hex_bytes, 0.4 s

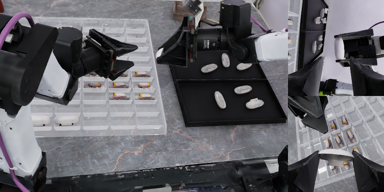R 137 561 612, -96 25 10, 16 26 95, 58. L 52 567 595, 69 16 71, 6 -98 17, 47. Camera 713, 12 77 63, 99 -16 0

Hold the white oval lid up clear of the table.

85A78C8618F28DF70E7767EE7FB8157D97E4802738
